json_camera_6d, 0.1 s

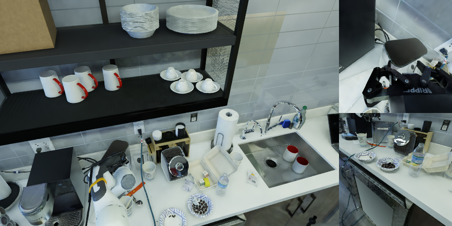R -322 314 1309, -39 2 92, 67 -68 30, 88. Camera 1287, 0 -78 -63
{"arm": {"position": [-0.322, 0.314, 1.309], "rotation": [-0.626, -0.736, -0.257, 0.672, -0.677, 0.300], "gripper": 0.088}}

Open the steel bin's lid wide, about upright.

{"arm": {"position": [-0.319, 0.307, 1.320], "rotation": [-0.626, -0.739, -0.251, 0.676, -0.674, 0.298], "gripper": 0.088}}
